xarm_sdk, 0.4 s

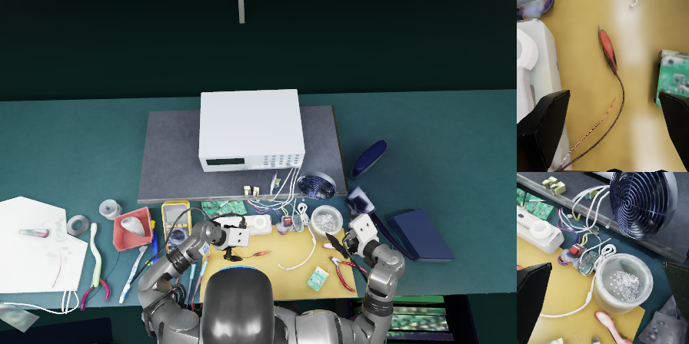R 252 -257 220, 70 48 -53, 56 -83 -2, 82. L 236 20 81, -11 -57 -81, -99 16 2, 67. Camera 22 -18 1067, 43 -2 -90, -4 -100 0
right.set_servo_cartesian([251.5, -257.0, 220.1, -178.4, -58.1, 32.6])
right.set_gripper_position(850)
left.set_servo_cartesian([235.8, 20.1, 81.1, 178.8, -35.5, -98.3])
left.set_gripper_position(701)

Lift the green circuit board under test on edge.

right.set_servo_cartesian([251.4, -256.9, 219.8, -178.3, -58.0, 32.5])
left.set_servo_cartesian([185.3, 17.1, 68.9, 179.2, -35.4, -103.1])
left.set_gripper_position(709)
